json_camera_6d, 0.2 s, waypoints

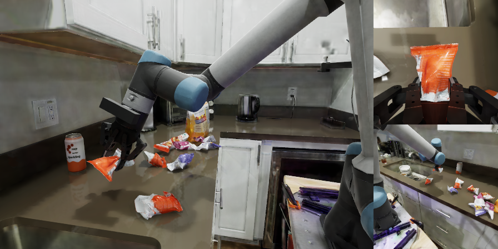R -199 97 539, -43 90 11, -87 -44 22, 35. Camera 321, 1 -98 -21
{"arm": {"position": [-0.199, 0.097, 0.539], "rotation": [-0.241, 0.003, -0.971, -0.872, -0.439, 0.215], "gripper": 0.035}}

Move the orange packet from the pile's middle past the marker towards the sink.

{"arm": {"position": [-0.198, 0.129, 0.545], "rotation": [-0.246, 0.002, -0.969, -0.872, -0.436, 0.220], "gripper": 0.000}}
